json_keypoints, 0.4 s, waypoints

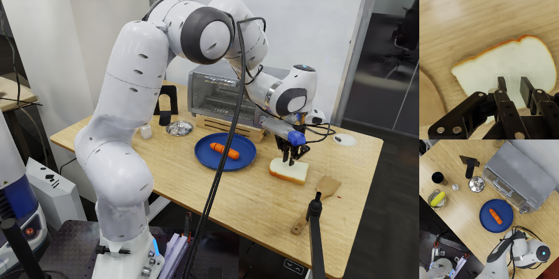R 395 -454 56, -2 0 -100, 71 70 -1, 25. Camera -505 -272 736, 82 9 -56, 11 -99 0
{"arm": {"points": [397.1, -454.1, 176.0, 379.3, -469.3, 56.2, 411.0, -437.8, 55.8]}}

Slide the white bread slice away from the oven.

{"arm": {"points": [399.3, -457.5, 172.1, 382.4, -472.8, 52.2, 413.9, -441.9, 52.0]}}
